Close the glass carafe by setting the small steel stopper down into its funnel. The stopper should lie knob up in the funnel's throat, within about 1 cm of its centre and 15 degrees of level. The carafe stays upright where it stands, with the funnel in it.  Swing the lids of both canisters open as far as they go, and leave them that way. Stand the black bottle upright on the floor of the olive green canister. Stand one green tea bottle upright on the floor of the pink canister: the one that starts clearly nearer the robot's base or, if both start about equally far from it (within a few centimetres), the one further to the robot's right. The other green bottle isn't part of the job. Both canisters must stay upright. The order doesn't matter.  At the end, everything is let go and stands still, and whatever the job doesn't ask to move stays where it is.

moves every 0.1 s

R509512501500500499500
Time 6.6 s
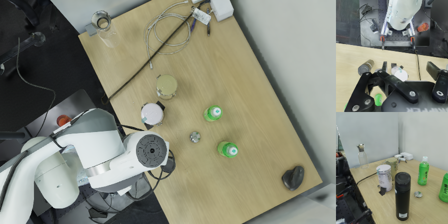C586 R467731236468595496444485581087e379666196

R518524502500499497500
R522529503500499497500
R526536502500498497500
R529540500500498496500
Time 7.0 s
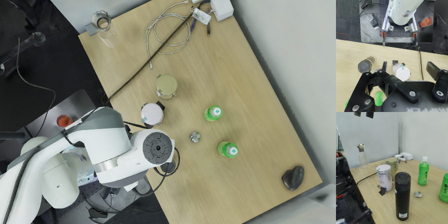C586 R472739238470595496444486582087e382665197

R531542499500497495500
R524533498500497496500
R524533498500497496489
R526534499500497496489
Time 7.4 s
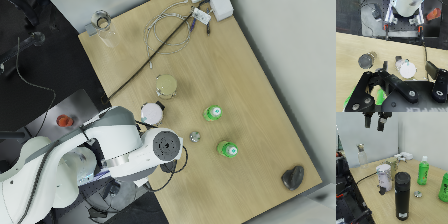C586 R480749239473596496443487581080e387663200

R530538500500497495492
R523531499500497496500
R524533499500497496494
R526535499500497496494
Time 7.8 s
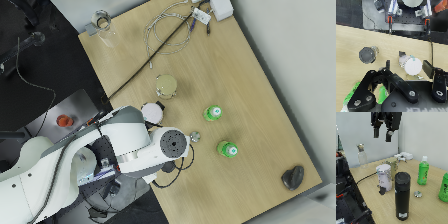C586 R487758240477597497442489580072e393661203

R529539499500497495500
R523532498500497496500
R524533498500497496494
R526534499500497496494
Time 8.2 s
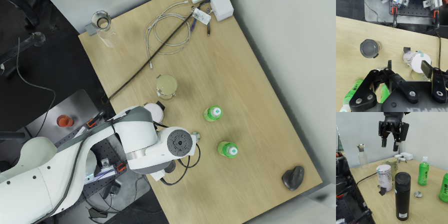C586 R494767240480598497440490580066e400660207

R529538500500497495495
R523531499500497497500
R523533500500498497493
R526534501501498496494
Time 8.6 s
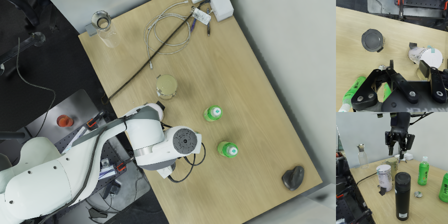C586 R501777240484599496439493579059e408660211

R530537503502498496500
R523530503502498497500
R524532503502498497493
R528533504502498497493
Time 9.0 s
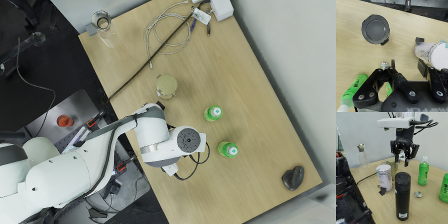C586 R508786241488599497438495578053e416660216

R532536505502498496500
R527529503501498497500
R529531503501498497494
R531533504501498497494
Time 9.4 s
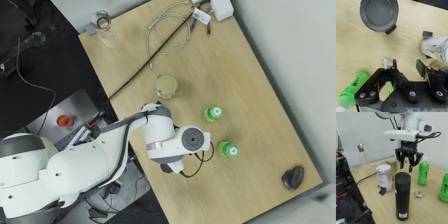C586 R514796242491600497437497578046e425662222

R534537504502498496500
R528530502501499497500
R529532502501499497500
R531533503501498496500
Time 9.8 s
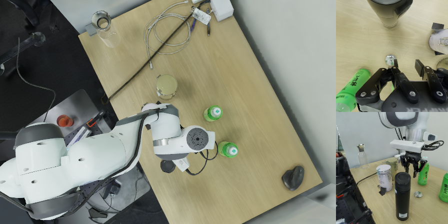C586 R521805243494600498437498577044e434666228

R532533504502498496500
R528530503501498497500
R525528503501498498500
R523523502
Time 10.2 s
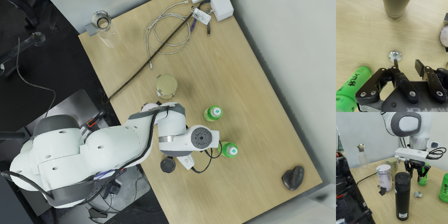C586 R528813244497600498436499577044e441671233

R520519502502499498500
R518516502
R515513502
R513511502
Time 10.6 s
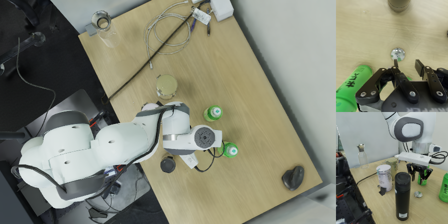C586 R532818244498600498436500577044e446674236

R512510502
R512510501502499498500
R511510501
R510508501
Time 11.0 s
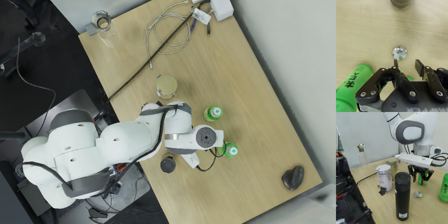C586 R534820244499600499436500577044e448676237

R507506501
R506503501
R505502501
R505501501
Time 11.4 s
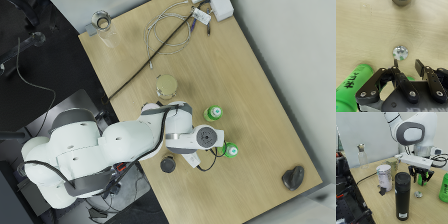C586 R534821245499600499436500577044e449676237

R504501501
R503501500
R502501500
hold
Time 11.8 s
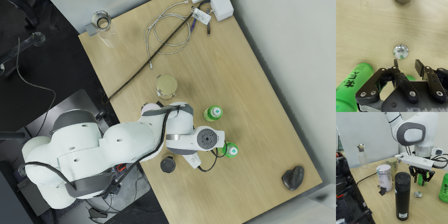C586 R535821244500600500435500576044e450677236

hold
hold
hold
R500514499
R500524497
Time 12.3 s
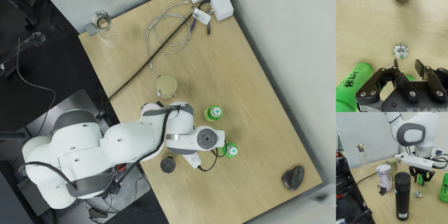C586 R535822245500600501435500576044e451677237

R500528497
R500530497
R501526498
R502522499
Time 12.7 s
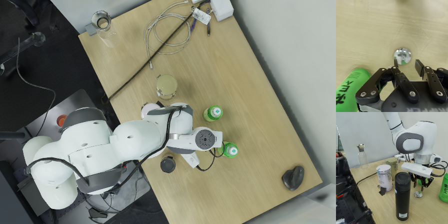C586 R535830244500600500435500576044e455681238

R502518500
R502512500
R502509500
R502508500
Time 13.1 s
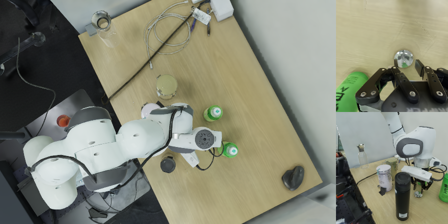C586 R535835244500600500435500576044e458684239

R501508500
R501509500
R501510500
R501508500
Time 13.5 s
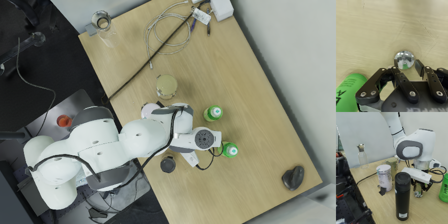C586 R535838244500600500435500576044e459685239

R501505499
R501502499
hold
hold
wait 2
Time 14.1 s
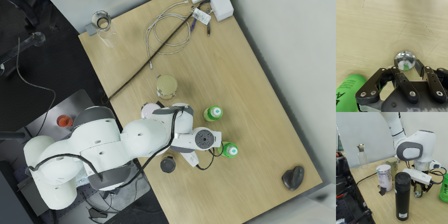C586 R535839244500600500435500576044e460686239

R499500500500500500460
R499500500500500500460
R499500500500500500460
R499500500500500500469
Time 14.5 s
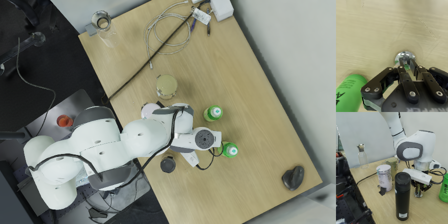C586 R535839244500600500435500576017e460686239

R499500500500500500478
R499500500500500500488
R499500500500500500495
R499500500500500500495
R500500500500500500495
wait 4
R500481500
R500461500
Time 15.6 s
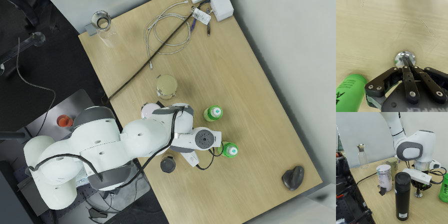C586 R536838244500600500435500576005e459685239

R496439503
R490421506
R477415515
R473435513
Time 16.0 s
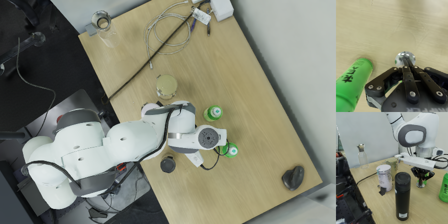C586 R538820248502600502434500575005e450677236

R465440519498501502495
R457448525498501502495
R452448533497502502495
R451453536498502502495
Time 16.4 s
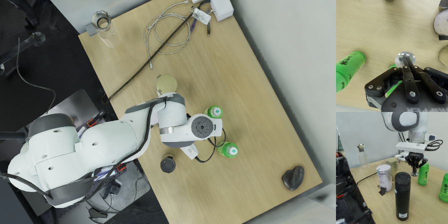C586 R530805257501600502433500574005e438669233

R453460533498502502495
R456466528498503502495
R465476517497503502495
R466480518497503502495
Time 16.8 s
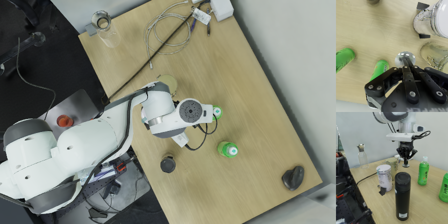C586 R520796268501600502432499574005e429664230

R466481520497503501495
R463481525497503501495
R468483520497502501495
R467483521497502501495
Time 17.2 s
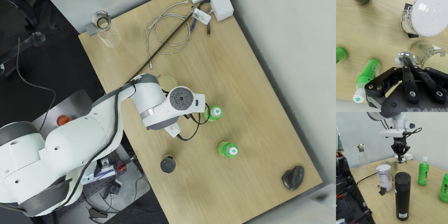C586 R513792277500600502432499573005e424663229

R467483521497503501495
R464483525497503501495
R469486519497503500495
R468486520497503500495
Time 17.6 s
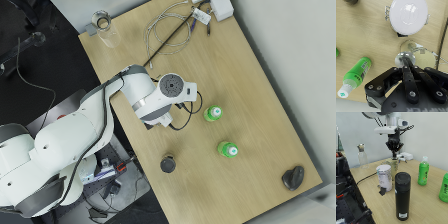C586 R505789287500600503432498573005e421662228

R468486520497503500495
R465485524497503500495
R471486518497503500495
R470486519496503500495
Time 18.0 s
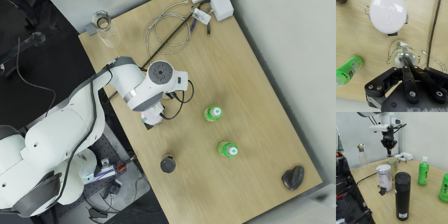C586 R498787295500600503432498573005e418661228

R470486519496503500495
R468485523496503500495
R474486519496503500495
R474485521496503500495
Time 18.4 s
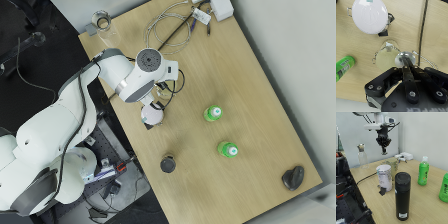C586 R489784304499600503432497573005e415661228

R474484522496503500495
R472483527496503499495
R477485521496503499495
R476485522496503499495
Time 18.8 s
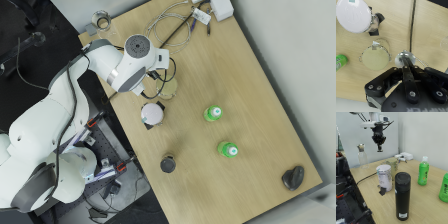C586 R481781313499600503431497573005e414661229

R476484523496503499495
R474483526496503499495
R479486521496503499495
R478487523496503499495
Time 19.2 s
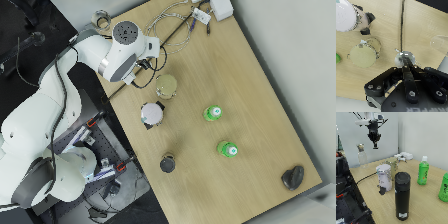C586 R473777322499600503431497572005e413661230

R478487524496503499495
R476487529496503499495
R481490524496503499495
R480490526495503499495
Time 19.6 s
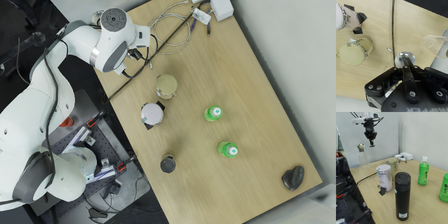C586 R467774329499600504430497572005e412661231

R479490527495504499495
R477489531495504499495
R482491525495504499495
R481491526495503499495
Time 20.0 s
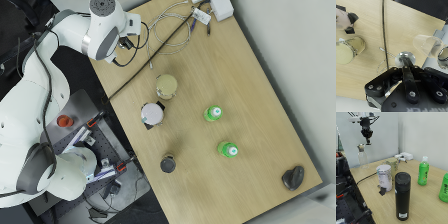C586 R458771339498600504430496572005e412662235

R481491528495503499495
R478489532496503498495
R483491526496503498495
R482491527495504498495
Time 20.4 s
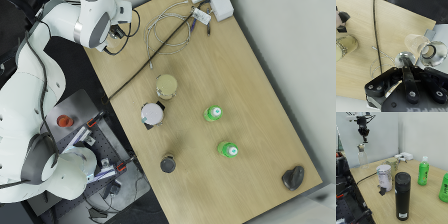C586 R451768348498600504430496571005e413663239

R481491528495504498495
R481490529495504498495
R483492526496504498495
R486493523496504497495
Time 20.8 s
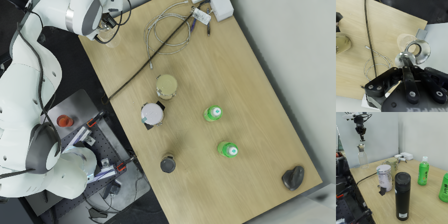C586 R444765357497600504430495571005e413665243

R490495518495504497495
R492495515495504497495
R494496512495504498495
R496497510496504497495
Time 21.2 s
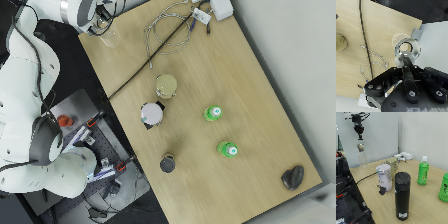C586 R440764362497600503430496571005e414666247

R498497508496504497495
R498498506496504497495
R498498505496504497495
R498498505496504497495
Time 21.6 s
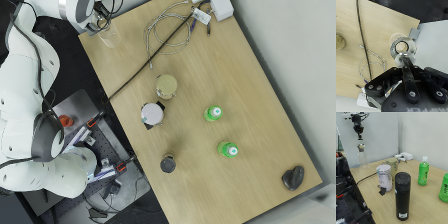C586 R438763365497600504430495571005e414667248

R499498504496503497495
R501499501496503497495
R502499499495504497495
R504500498495504497495
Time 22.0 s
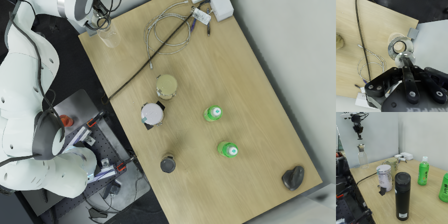C586 R437763366497600503430495571005e414667249

R504500498496504497495
R504500498496504497495
R503500497496504497495
R502500498497503497495
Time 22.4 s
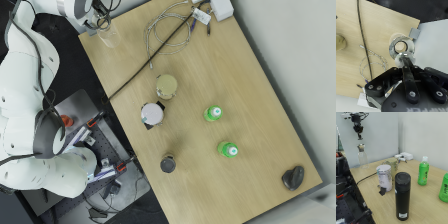C586 R438762366499600501431498572005e414667250

R502500499498502498495
hold
R502500499
R502500499
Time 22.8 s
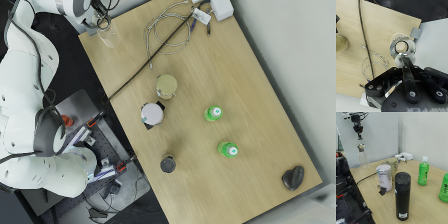C586 R438763366500600500432500573005e414668251

hold
hold
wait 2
R495509497
R490519495
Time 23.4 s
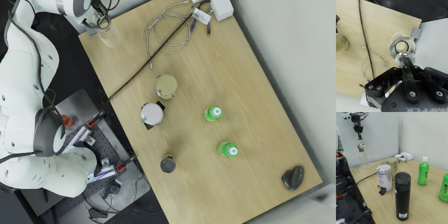C586 R438763365500600499432500573005e414668251

R490531494
R492537495
R496532497
R499529498
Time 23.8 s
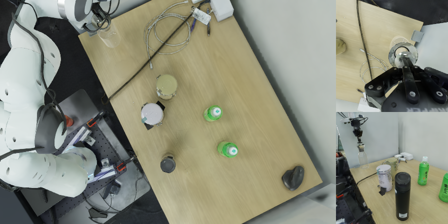C586 R435772364499600498432501573005e414669253

R500524499
R500521499
R500518499
R501513499
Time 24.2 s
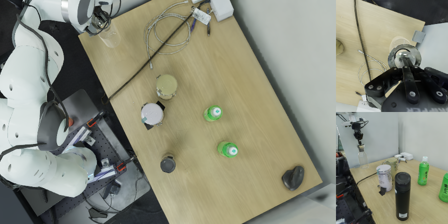C586 R435777364499600498431501573005e415670254

R501511499
R501511499
R501512499
R500513499
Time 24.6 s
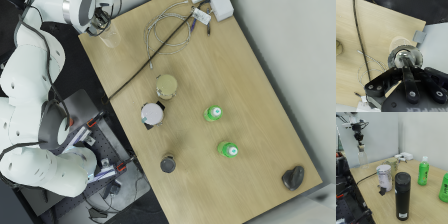C586 R435780364499600498431501573005e415670255

R500513499
R500510499
R500506499
R500504499
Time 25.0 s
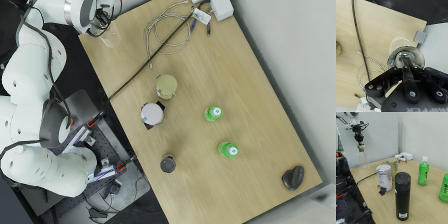C586 R435782364499600498431501573005e416671256

R500503499
R500503499
R501503499
R500502498
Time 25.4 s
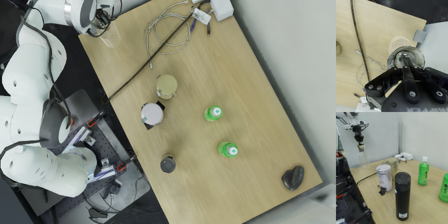C586 R435782365500600499432500573005e416671256

R500501497
R500501496
R500501497
R500501498
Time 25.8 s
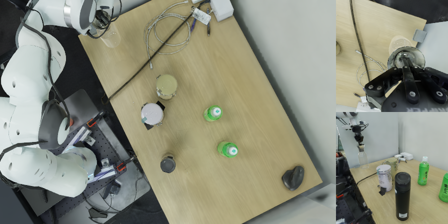C586 R435782364500600500432500573005e415670255

hold
hold
hold
hold
R501500500500500500516
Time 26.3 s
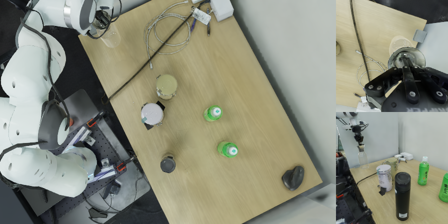C586 R435782364500600500432500573005e415670255

R501500500500500500516
R501500500500500500515
R501499501500500500505
R500498502
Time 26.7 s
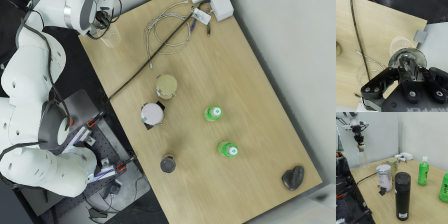C586 R435783364500600500432500573021e415670255

R500498502
R500498502
R500498502
R500498502
R500498502
R500498502
R501481500500502501500
R502464498499504501500
R508464484497509503500
R513470469496514505500
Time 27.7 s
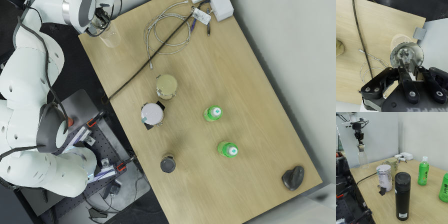C586 R437777364501600500434500575021e415669253

R514482461496515506500
R516494455496517508500
R515501450495518509500
R512503451496517509500
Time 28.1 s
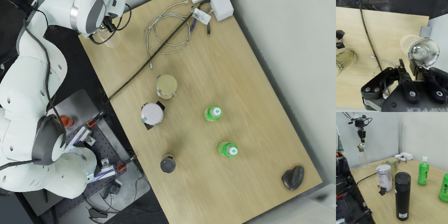C586 R445773353496600497449501586021e415666247

R511503450496518509506
R510503450497518509506
R509502452497518508500
R510503451498518509500
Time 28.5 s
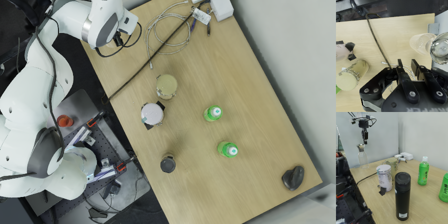C586 R451774343490599495463501593027e415664242

R510503451498518509500
R508503453499517509500
R509503453499518509507
R509502453500519509507
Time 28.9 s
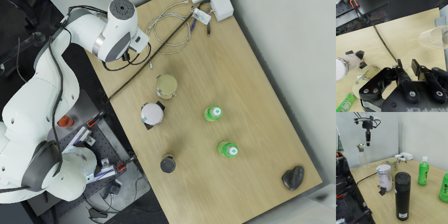C586 R459776329483598496481501598031e415663236

R508502456500518509505
R508502455500518510500
R508502455501519510500
R507502458501518509500
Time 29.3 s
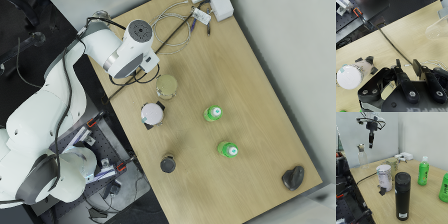C586 R465778316476597499499501600034e415662231

R508502458502518509508
R509501458502518509508
R508501461503518509505
R508501460503518509500
